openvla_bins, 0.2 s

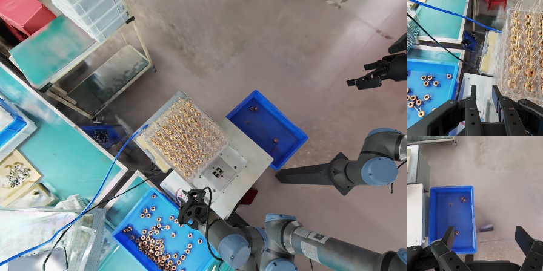R 538 -213 656, -29 -14 95, 76 -64 14, 88. L -80 236 726, -55 -22 81, 55 -82 15, 26. Camera 1020, 1 -23 -97

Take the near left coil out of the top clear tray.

128 128 128 128 128 128 255 133 99 142 130 128 150 75
